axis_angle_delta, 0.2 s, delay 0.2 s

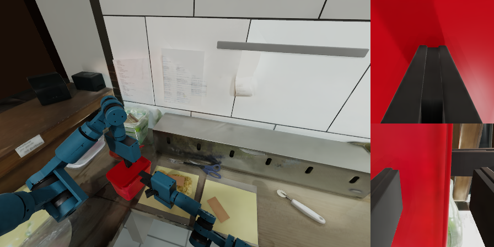R 473 175 115, 52 85 0, 0 0 100, 36. L 523 245 137, 1 0 -100, -51 -86 0, 0. Base. Camera 58 1 689, 81 0 -58, 0 -100 1

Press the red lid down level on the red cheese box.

right position: -0.3 -0.6 0.3; rotation: 0.19 -0.98 0.07 0.3; gripper: 3.6
left rotation: 0.11 0.99 0.08 0.1
base: 0.0 0.0 0.0
